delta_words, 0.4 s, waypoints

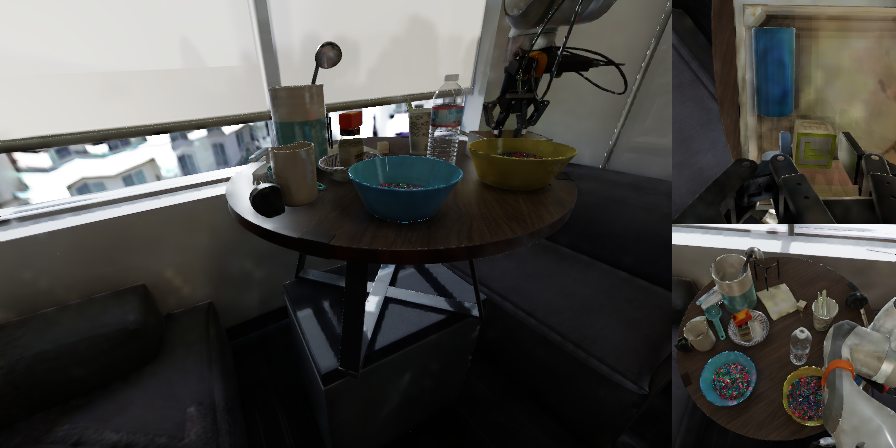R 420 159 698, 0 100 0, -99 0 12, 36. Camera 202, -3 47 88, 100 6 0

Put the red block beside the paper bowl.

R left 8 up 153 near 4 cw 4 open 1
